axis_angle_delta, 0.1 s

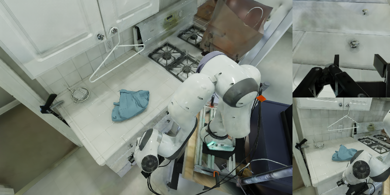R 437 238 -9, 31 -32 -89, 51 85 -13, 61. Camera 314 468 955, 15 -53 -84, -96 -27 0

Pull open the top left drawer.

position: 0.9 1.3 -2.9; rotation: -0.92 -0.19 0.34 3.4; gripper: 6.2
